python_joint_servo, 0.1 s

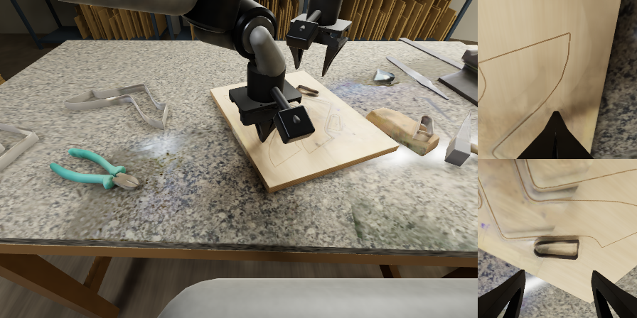R joints -96 21 -76 -50 10 -36 -87, 575 -97 81, 0 0 -100, 57 82 0, 59. L joints -104 41 -88 -107 7 -13 -71, 403 19 27, 2 -1 -100, -38 93 -2, 0. Torso joints 560. Base. Camera 66 59 312, 70 1 -72, 0 -100 -1
right.servo_j([-1.668, 0.375, -1.328, -0.864, 0.168, -0.631, -1.516])
right.gripper.move(0.059)
left.servo_j([-1.810, 0.724, -1.528, -1.868, 0.119, -0.233, -1.239])
left.gripper.move(0.000)
torso.move(0.560)
base.move(0.000, 0.000, 0.000)

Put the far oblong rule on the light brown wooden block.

right.servo_j([-1.657, 0.386, -1.366, -0.891, 0.154, -0.630, -1.449])
right.gripper.move(0.075)
left.servo_j([-1.804, 0.719, -1.538, -1.866, 0.116, -0.227, -1.244])
base.move(0.000, 0.000, -0.001)
